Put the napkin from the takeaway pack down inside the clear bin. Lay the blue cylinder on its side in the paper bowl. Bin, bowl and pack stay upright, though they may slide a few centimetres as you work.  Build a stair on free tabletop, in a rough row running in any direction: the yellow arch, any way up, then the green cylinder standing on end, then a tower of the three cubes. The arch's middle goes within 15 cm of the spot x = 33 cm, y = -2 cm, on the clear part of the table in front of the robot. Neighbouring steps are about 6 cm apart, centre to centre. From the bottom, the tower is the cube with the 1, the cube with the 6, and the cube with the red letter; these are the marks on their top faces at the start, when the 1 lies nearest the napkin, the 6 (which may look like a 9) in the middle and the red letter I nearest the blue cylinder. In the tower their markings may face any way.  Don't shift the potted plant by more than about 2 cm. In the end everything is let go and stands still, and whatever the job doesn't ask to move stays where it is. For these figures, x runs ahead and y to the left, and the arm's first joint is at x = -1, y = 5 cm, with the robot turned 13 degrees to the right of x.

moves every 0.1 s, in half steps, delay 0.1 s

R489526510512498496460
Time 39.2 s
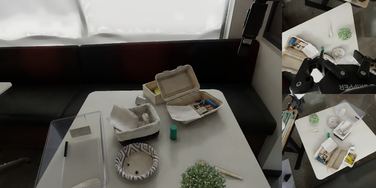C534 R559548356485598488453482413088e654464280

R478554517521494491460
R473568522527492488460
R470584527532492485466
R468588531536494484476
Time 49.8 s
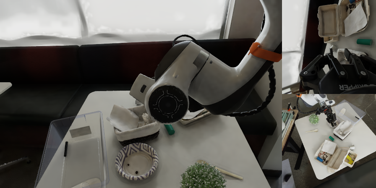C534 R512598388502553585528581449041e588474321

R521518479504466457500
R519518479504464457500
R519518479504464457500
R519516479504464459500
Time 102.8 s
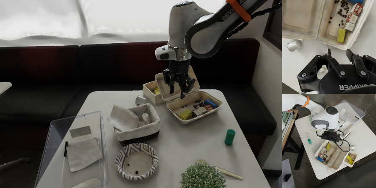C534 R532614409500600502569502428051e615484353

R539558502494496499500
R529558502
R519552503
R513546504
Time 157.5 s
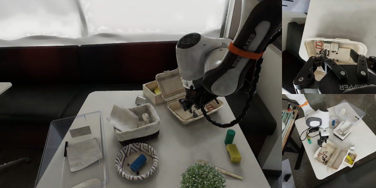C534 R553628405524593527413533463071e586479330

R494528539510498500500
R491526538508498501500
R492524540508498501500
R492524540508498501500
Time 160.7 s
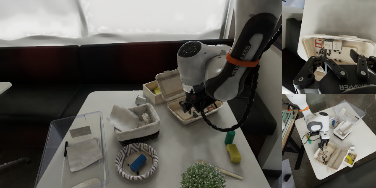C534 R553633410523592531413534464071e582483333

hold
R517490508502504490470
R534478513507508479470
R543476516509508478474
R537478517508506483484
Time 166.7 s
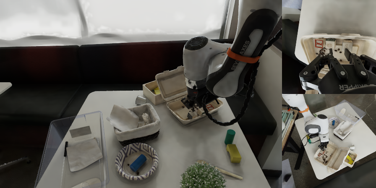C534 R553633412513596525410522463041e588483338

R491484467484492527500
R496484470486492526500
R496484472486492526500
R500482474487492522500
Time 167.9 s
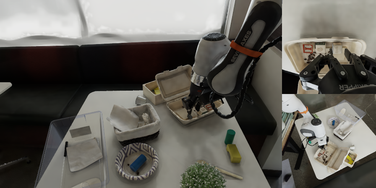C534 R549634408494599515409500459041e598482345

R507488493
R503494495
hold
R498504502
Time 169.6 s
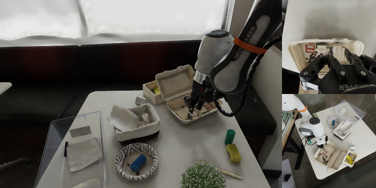C534 R550632407493599515409500458041e599480343

hold
hold
hold
hold
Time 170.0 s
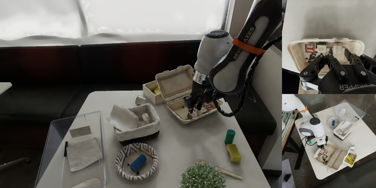C534 R550632407493599515409500458041e599481344

R496510503502498502500
R493520507504496501500
R493522507504496501500
R491526509505496503500
R494524511504496501500
R494524511506496501500
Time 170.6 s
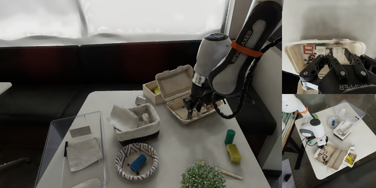C534 R549635407493599514409499458041e598483345

R494522511506496501500
R494522511506496501500
R493520509504496501500
R495514509504496501500
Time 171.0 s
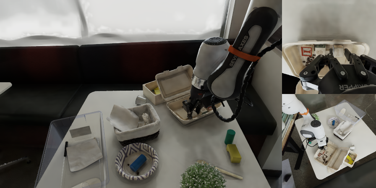C534 R549638408493599514410500457041e597485347

R495508509506496501500
R497504509506496501500
R497502507506496501500
R497500505506496501500
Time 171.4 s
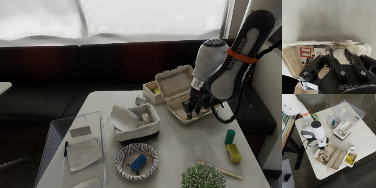C534 R549640408493599514410499457041e596486348

R497500505504496501500
hold
hold
hold
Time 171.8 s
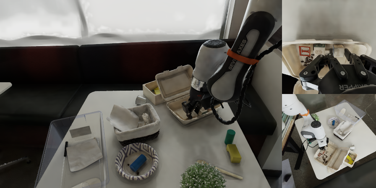C534 R548640409492598516411500455041e595486348

hold
hold
hold
hold
R500498498500502500460
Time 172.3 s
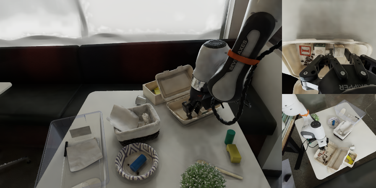C534 R549640409492598516411500455041e595487348

R500498498500502500460
R500498498500502500462
R502498500500502500470
R502498500500500500470
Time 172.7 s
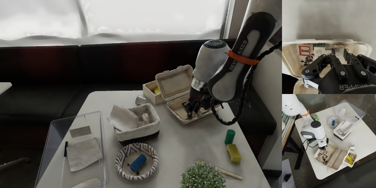C534 R548640409492598516410500456030e595486348

R502498500500500500470
R502450500
R502402500
R525394480495500497490
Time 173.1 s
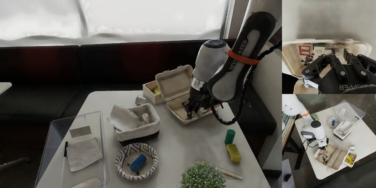C534 R547637410491598517410499456030e597484346

R554402454491502493490
R572428439487500492490
R584460425485500492490
R587484420483500492490
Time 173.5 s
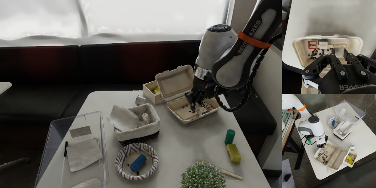C534 R553626406494599515409501458030e603477341

R589498418481500493490
R569500433485498494490
R565504436485498494490
R567508435485500494490
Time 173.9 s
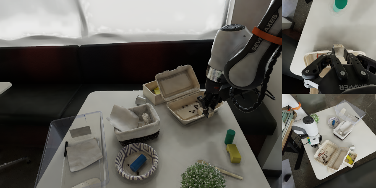C534 R563628398497600509409501459030e608474338

R569512433483500494490
R558508443485498496490
R542516457490498498490
R526522472492498499490
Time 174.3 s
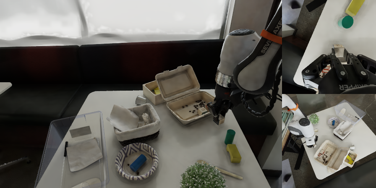C534 R573632390500600503408501460030e609473339

R515526480
R512532488
R509534493
R507532495
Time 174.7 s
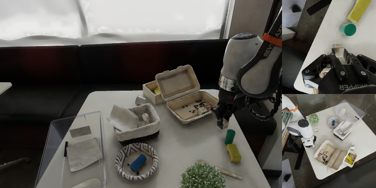C534 R575636388500600501408500461030e609474340

R505528495
R504524497
R502522500
R502522500
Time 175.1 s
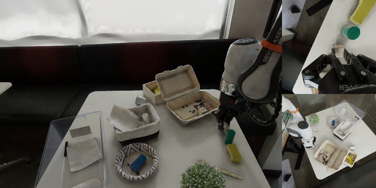C534 R575639386500600500408500461030e608476343

R500518502
R500512502
R499508504
R499504506
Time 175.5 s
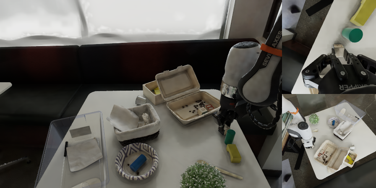C534 R576641386500600500408500461030e607478344

R499504506
R499504506
R499504506
R499504506
R499502504
hold
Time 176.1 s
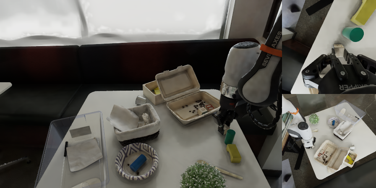C534 R576641387500600500408500460030e607478344

hold
hold
hold
R500502500498500498514
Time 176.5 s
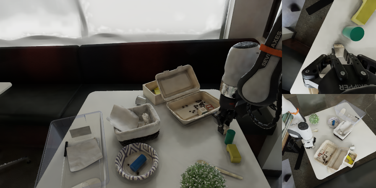C534 R575641387500600501409500459030e607478344

R502502500498500498512
R502502500498500498512
R502500498498500498505
R500456500
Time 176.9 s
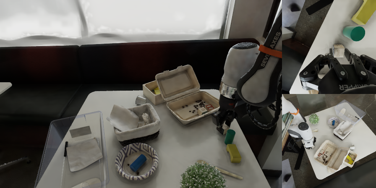C534 R575642387500600500409500459042e607478344

R500412502502502498500
R488400526510504488500
R479400548521506481500
R479426536519506481500
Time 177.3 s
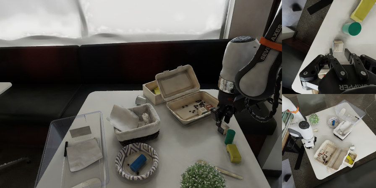C534 R574636390502600502409503459042e608475341

R470450541523508478500
R467468551526510474500
R466480570530512471500
R461488577530512473500
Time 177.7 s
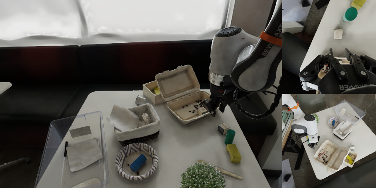C534 R570628399515598515410520461042e602473334

R464498568527510478500
R470512559518508485500
R479520550513506490500
R486524543507506495500
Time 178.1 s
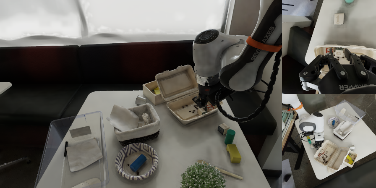C534 R564628407523594524411531466042e594477335

R489520536507506495500
R490516528506506497500
R489512520506506497500
R488508516504504497500
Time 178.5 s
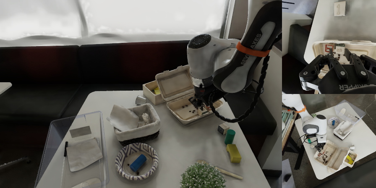C534 R563631412525594525411532467042e591481338

R488506516504504497500
R488506514504504497500
R490506512504504497500
R493504505
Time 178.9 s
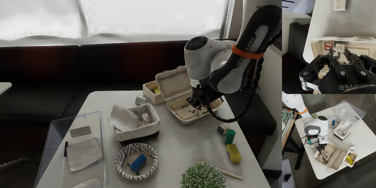C534 R562633415525593526412533467042e589483339

R494500501
R495496497
R497494496
R497494494
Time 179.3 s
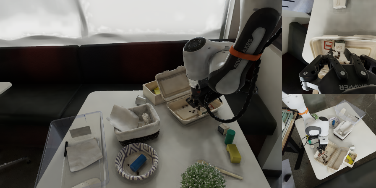C534 R561634415525593526412533467042e589484340

R497494494
R497494494
R497494496
R500494498
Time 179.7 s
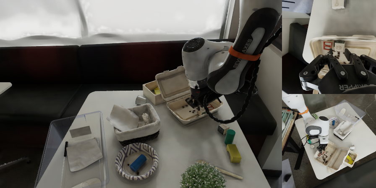C534 R561633415526593526411534468042e588484339

R502494500
R502496500
R502496500
R502496500
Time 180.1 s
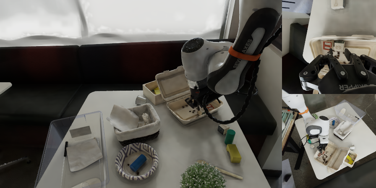C534 R561633415527593527411534469042e588484339

R502496500
R502496500
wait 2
R504500497
R504502497
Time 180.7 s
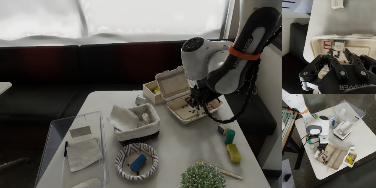C534 R561633415527593527411534469042e588483339

R504502497
R501502496
R501502496
R501500496
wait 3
